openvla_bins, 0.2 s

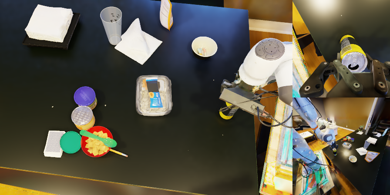R 336 14 993, 3 41 91, -87 -43 23, 58. Camera 1011, 1 -46 -89

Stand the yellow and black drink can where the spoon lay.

128 128 128 128 129 128 168
